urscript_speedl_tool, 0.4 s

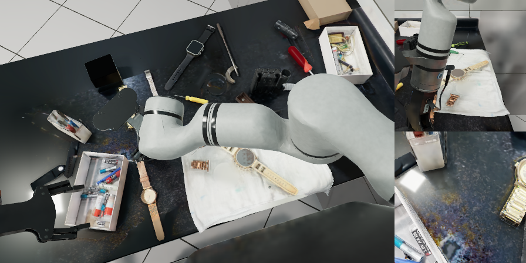R -131 692 228, -25 95 20, 62 0 78, 18. L -212 522 58, 78 58 24, 29 0 -96, 62. Camera 703, 0 93 36, 100 0 0

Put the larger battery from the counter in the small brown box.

speedl(in_tool([0.001, -0.001, 0.000, 0.00, 0.00, 0.00]), a=5) # right
rq_move(202) # right
speedl(in_tool([0.000, 0.000, 0.000, 0.00, 0.00, 0.00]), a=5) # left
rq_move(2) # left
